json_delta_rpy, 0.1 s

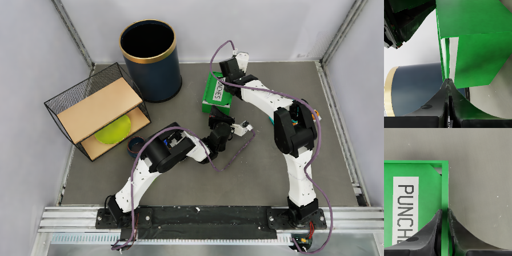R 529 -115 100, 75 -15 -64, -22 -98 -2, 9. L 426 -35 82, 98 -18 -12, -11 2 -99, 0. Camera -157 31 965, 48 3 -87, 1 -100 -3

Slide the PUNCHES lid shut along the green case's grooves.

{"right": {"grip": 0.00}}
